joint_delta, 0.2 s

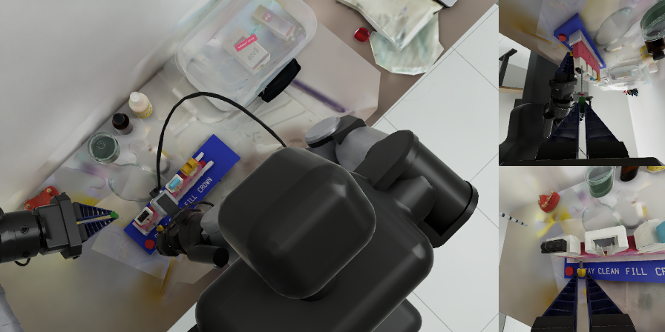R joints -35 -11 73 -104 3 76 0, 277 122 53, 53 33 -78, 7 -94 -35, 15. L joints -55 57 -45 -59 125 95 18, 343 173 213, -34 -70 -63, 90 -44 1, 11. Camera 55 67 1439, 14 -13 -98, -69 -72 0

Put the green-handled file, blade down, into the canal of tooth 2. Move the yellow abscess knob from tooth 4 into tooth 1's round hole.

R486502510505493504515494 L499497500501504502498493
